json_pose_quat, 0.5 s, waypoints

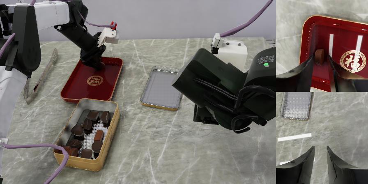R 214 -139 138, 81 -12 -58, -15 -99 1, 27. L 551 162 24, 16 -57 -80, -99 -6 -15, 33. Camera -138 12 516, 73 2 -68, 0 -100 -2
{"right": {"position": [0.214, -0.139, 0.138], "rotation": [0.038, 0.886, -0.063, 0.457], "gripper": 0.027}, "left": {"position": [0.551, 0.162, 0.024], "rotation": [0.157, 0.676, -0.667, 0.272], "gripper": 0.033}}

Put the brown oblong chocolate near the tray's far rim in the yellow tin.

{"right": {"gripper": 0.026}, "left": {"position": [0.554, 0.164, 0.026], "rotation": [0.154, 0.670, -0.671, 0.278], "gripper": 0.010}}
